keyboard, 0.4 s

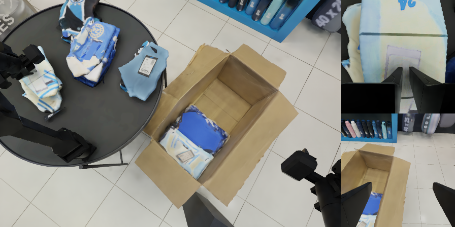R 368 467 0, 42 65 63, 85 -3 -53, 86. L -538 652 344, 0 96 27, 80 -16 58, 7. Camera 753, 0 97 26, 100 0 0

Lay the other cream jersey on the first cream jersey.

L> a8 f2 s9 q3 x7
